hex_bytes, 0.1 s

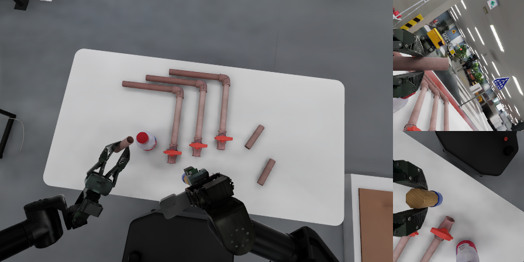R -18 824 5, -23 97 12, -39 -20 90, 32. L -244 780 116, 49 0 87, 74 53 -42, 25. Camera 964, 0 98 21, 100 0 0

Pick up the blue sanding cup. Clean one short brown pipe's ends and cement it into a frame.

8397C188C88C7AC7FDFFF7D07AC7B085E7AF75DFFF
